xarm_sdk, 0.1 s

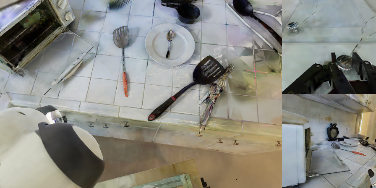R 435 251 -143, 38 -14 -92, 34 94 0, 33. Camera 150 -62 755, 33 -8 -94, -23 -97 0
arm.set_servo_cartesian([435.0, 250.7, -143.3, 179.9, 23.5, 159.8])
arm.set_gripper_position(320)

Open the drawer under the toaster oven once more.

arm.set_servo_cartesian([377.7, 270.9, -143.8, 180.5, 19.7, 160.0])
arm.set_gripper_position(4)
